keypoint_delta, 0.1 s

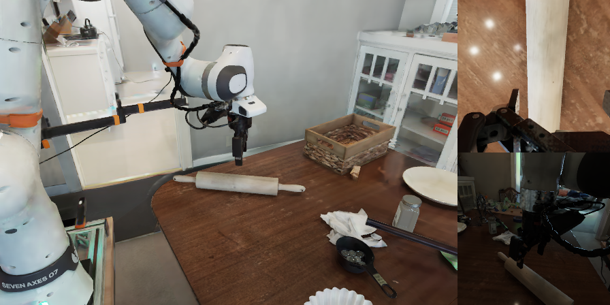R 36 453 791, 3 100 0, 19 -1 98, 89. Camera 573, 0 48 88, 100 1 0

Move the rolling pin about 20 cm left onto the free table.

R493499493494498503488501495
